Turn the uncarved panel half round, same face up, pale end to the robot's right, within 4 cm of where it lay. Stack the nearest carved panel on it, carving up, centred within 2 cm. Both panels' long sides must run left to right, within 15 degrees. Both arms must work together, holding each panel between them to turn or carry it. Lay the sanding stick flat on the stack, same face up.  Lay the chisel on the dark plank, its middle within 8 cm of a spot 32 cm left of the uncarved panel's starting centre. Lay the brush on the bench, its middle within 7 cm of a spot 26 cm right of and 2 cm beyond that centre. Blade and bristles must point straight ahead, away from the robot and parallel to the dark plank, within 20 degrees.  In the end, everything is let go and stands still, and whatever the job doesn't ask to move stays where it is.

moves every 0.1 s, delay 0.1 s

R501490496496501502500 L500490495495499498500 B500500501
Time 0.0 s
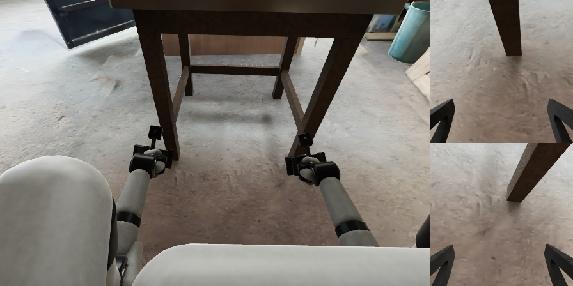C546 R583661382512568572598480502089e573604266 L443657386488566574598520498089e453603269

R501482491491502504500 L504477492492498496500
R501466489487503506500 L504462488488498494500
R505459487484504507500 L501454486485497493500
R505450488484503507500 L501447486484498492500
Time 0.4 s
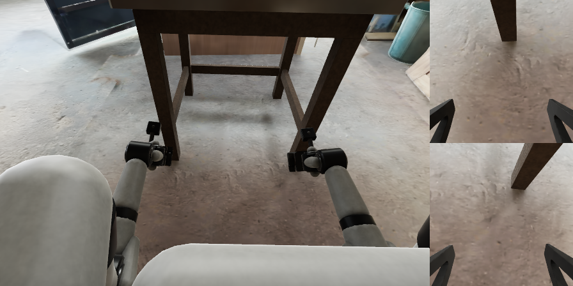C546 R583651377509581558599488501089e575602269 L444648379491581558599512498089e451601271

R503447489485502508500 L503443487485498492500
R504444489488502506500 L503439487487499494500
R505442490490502505500 L502438491493503494500
R502465494495500503500 L497457494494500499500
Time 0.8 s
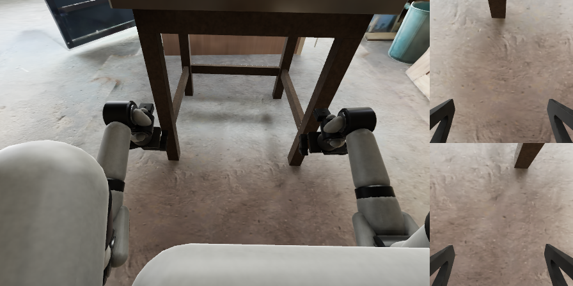C546 R582629373500590544600499501089e579595276 L448627373503590543600499496089e446593278

R509462491494501501500e521459502 L488457495499502500500
R509474492496502499500e510464500 L499471496499501499500
R507482498498502498500 L502479496496497501500
R503472495497501500500 L500469497499501499500
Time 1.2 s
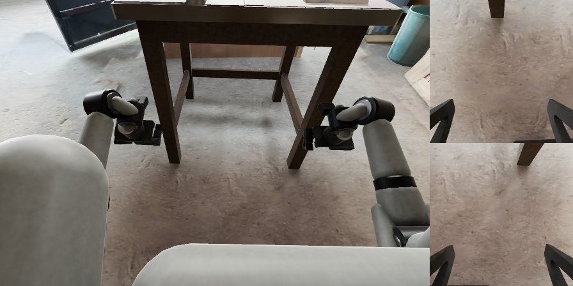C546 R585626370502591540600499498089e584589277 L443624371502592540600499496089e439588279

R499478493497500502500 L504471496499501498500
R501486496 L501478497497497502500
R505473495 L499467498500500501500
R503479492e496474496 L504472497499501499500
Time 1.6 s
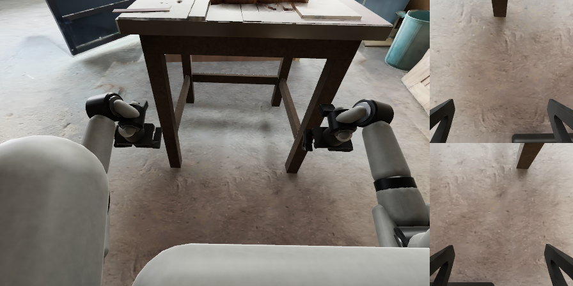C547 R585630368500592539600501499089e585591275 L444628368503592539600498496089e441591276

R501487495 L502479497498498501500
R500475495 L500467498501500500500
R499478494 L505469497499499500500
R499464493 L498457498502502500500
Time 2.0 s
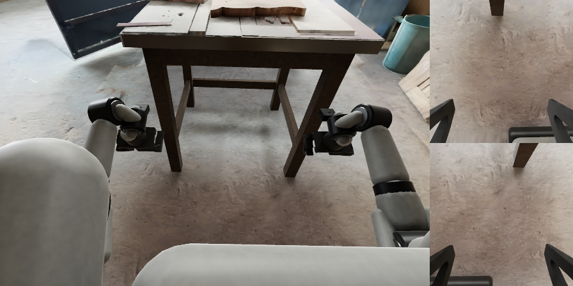C546 R590632367501592539600500499089e588592273 L448628367503592539600499496089e445591275

R501474495e498472497 L499467498500500500500
R501486496 L501478498498498501500
R501475495 L499469497500500501500
R499481491 L504471496498499500500
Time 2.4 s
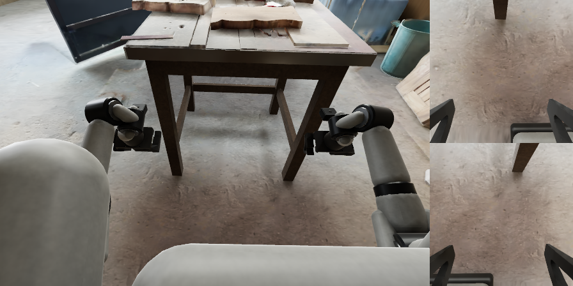C546 R586632367500592539600500499089e585591274 L443629367502592538600499497089e440590276

R501464493 L500457498502503499500
R502473496e498471497 L499467498500500500500
R501485497 L500477498498497502500
R501475494 L499468498500500501500
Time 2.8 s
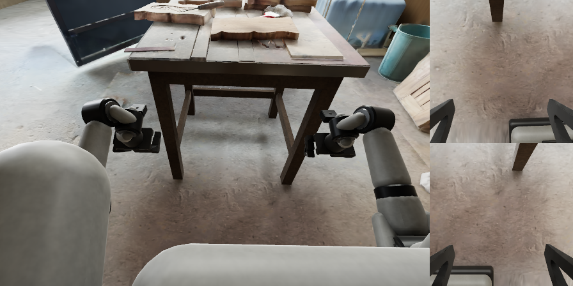C547 R591631367500591541600500500089e591592272 L446628363500592539600500499089e445590271

R499480491 L504471496498499499500
R501464493 L500458496501504500500
R502473496 L500466496498501501500
R502463494499499500500 L497456496500505501500
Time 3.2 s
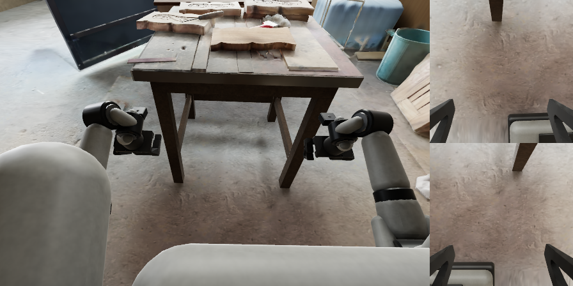C546 R585635368500592539600500499089e584596275 L442631368504592538600499494089e437594277

R502475494 L499467496498502502500
R505465491498495499500 L497456493498507502500
R507452489498492499500 L498446491498514501500
R506443487498486499500 L493440490498519502500
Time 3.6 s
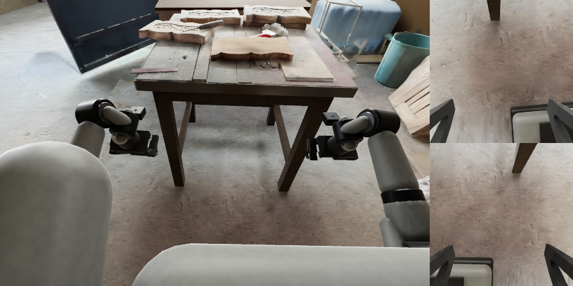C546 R586630358495593538600503505089e591590266 L443625358509594534598497483089e428584269

R512442489498483496500 L490443493500520504500
R514452488497481495500 L493454490499521503500
R511458488498481497500 L493457489498520502500
R513459490499481497500 L488455491499520504500
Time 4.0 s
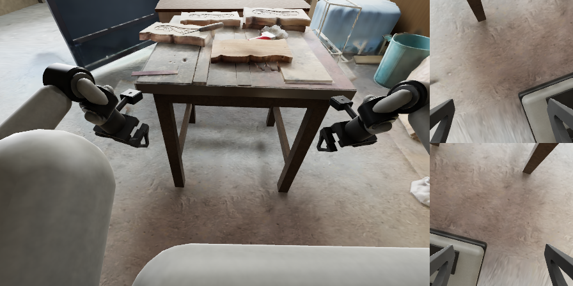C546 R588614357486593533595503532089e610571268 L441610355517594528590497457089e413560269

R513460490498481496500 L489452493501520504500e485416487
R514458490499481496500 L491453491500520503500e493427485
R513456492500482497500e510426486 L491453491500520503500
R512458490499482496500e504436484 L493454492500521503500
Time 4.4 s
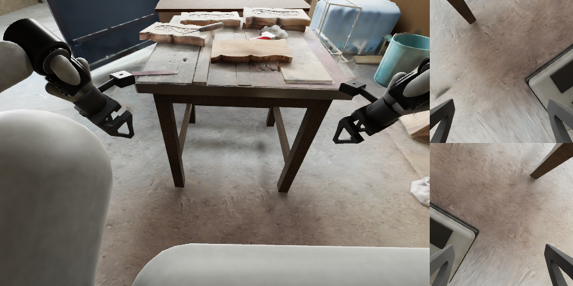C546 R590599353480594526582502557089e619543263 L437593352522595522575498434089e408533263

R511457490499482496500 L495457490500521503500
R509456491500481497500 L494459489499520503500
R510460490499481497500 L494458489499520503500
R510462488498481497500 L494459490500520503500
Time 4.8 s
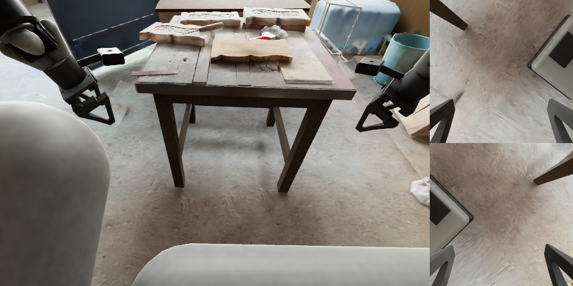C546 R593582348476595518561501579089e619522256 L435576347526596512549498413089e410517256

R509461489499481497500 L493458492501519503500
R508467492500485497500 L493471495501512503500
R508475495500490498500 L496483498501506502500
R505484496499493499500 L500492499500504501500
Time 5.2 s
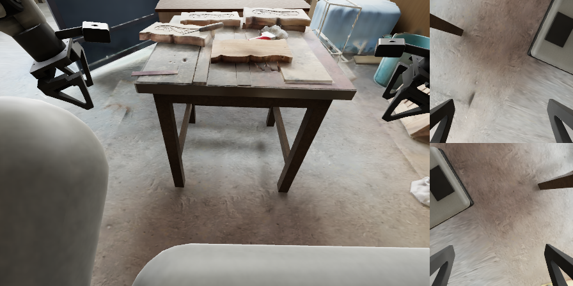C546 R594571344475596512545501589089e618514252 L434566345525596509537499407089e411510252

R506487497500495499500 L500494499500503501500
R506488499501496498500 L500494500
R505490499500497499500 L500495500501502500500
R504492499499497499500 L501495501
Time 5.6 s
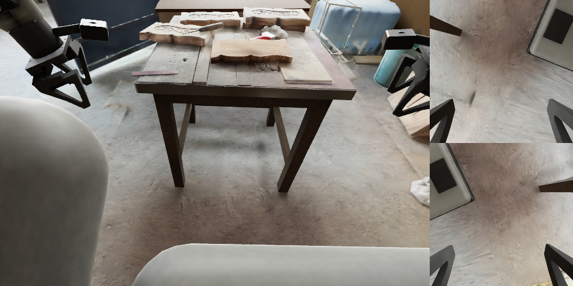C546 R594568343474596510539501592089e617511250 L433565345525597508534500406089e412509252

R505491500500497499500 L501496501
R505490500501497499500 L502499500
R505492499500498499500
R504494499 L501498501
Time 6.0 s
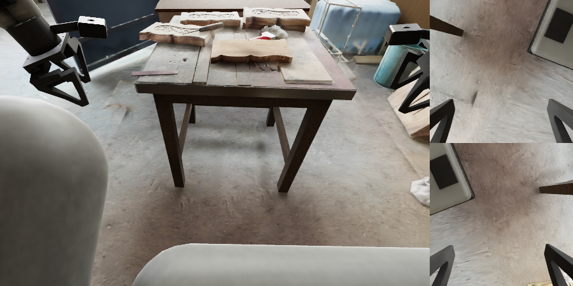C546 R595565343475596508535501594089e616510249 L433564345524597509534500406089e412509252

R503497500 L502498501
R503498501 L502499500
R503498501
R503498501
R503498501
R502498501
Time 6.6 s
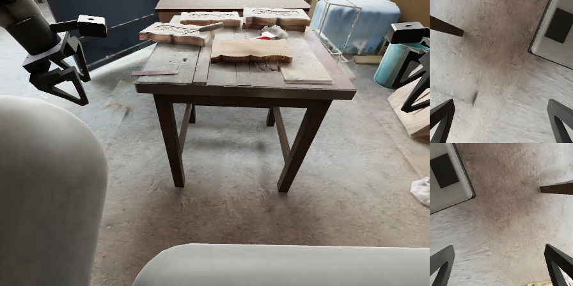C546 R595565342475597508535501594089e616510249 L433564345524597509534500406089e412509252

R502498501
hold
hold
hold
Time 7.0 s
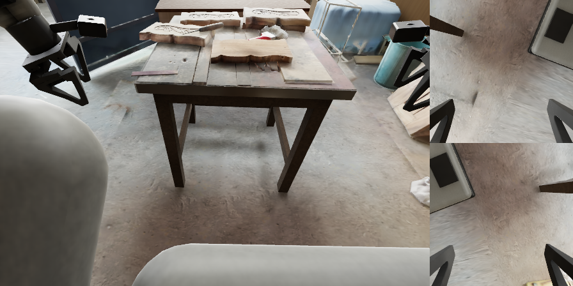C546 R596564343476597509535500594089e616510250 L433564345524597509534500406089e412509252

hold
B505500500
B510500500
B514500500
B518500500
B519500500
B519499500
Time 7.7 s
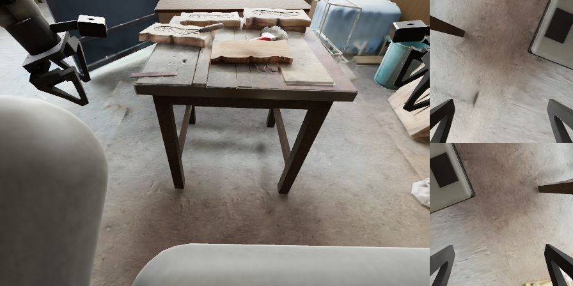C547 R597562346476597509535500594089e617508253 L434562348524597509534500406089e413507255

B520499500
B519499500
B520499500
B519499500
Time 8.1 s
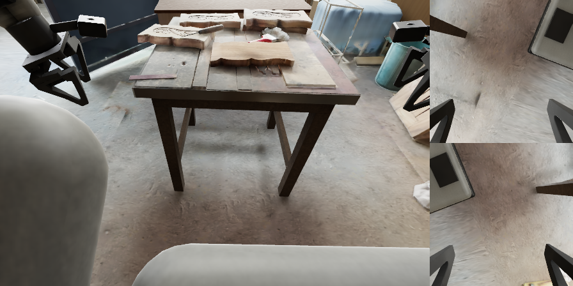C546 R596562343476597509536500593089e615507250 L433561348525597509532500405089e411506255

B519499500
B519499500
B519499500
B520499500
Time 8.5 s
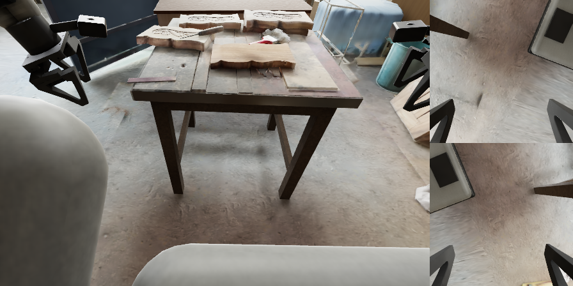C546 R597563347476597509535500594089e618508254 L434563349524597509534500406089e413508256

B520498500
B520498500
B520498500
B519499500
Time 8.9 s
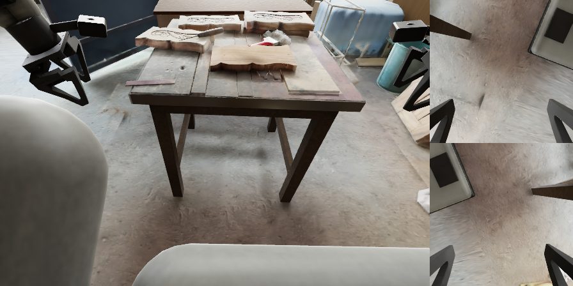C547 R596563345476597509535500594089e616509252 L433563347524597509534500406089e412508254

B519499500
B519499500
B519499500
B519498500
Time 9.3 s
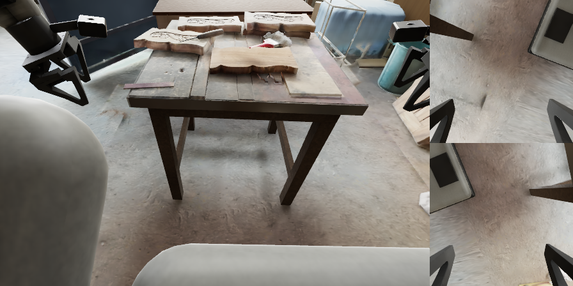C547 R590560344476597509535500594089e610505251 L427560347525597509533500406089e406505254

B519498500
B519498500
B520499500
B520499500
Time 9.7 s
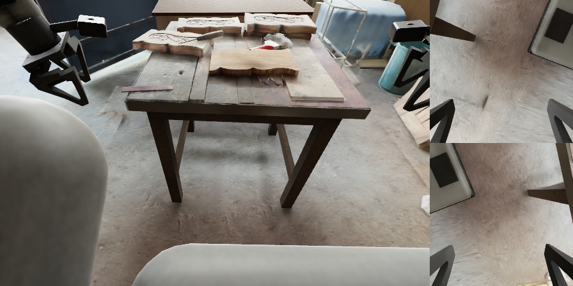C547 R598565345476597509535500594089e618510251 L435564347524597509534500406089e414509253

B520499500
B520499500
B519499500
B519498500
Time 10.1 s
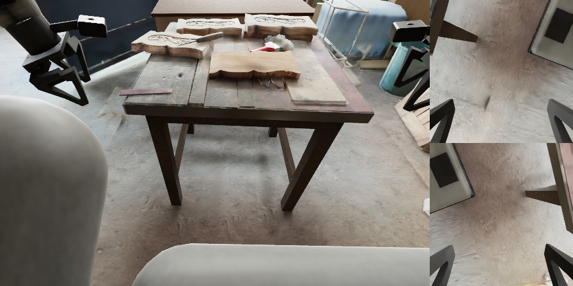C547 R597564346476597508534500594089e619509253 L434563346524597509535500406089e414508253

B519498500
B519498500
B519498500
B520499500
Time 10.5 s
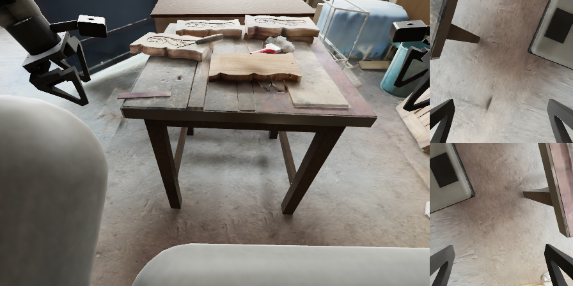C546 R597563343476597509536500593089e616508250 L434562346525597509533500406089e412507253

B520499500
B520499500
B519499500
B519499500
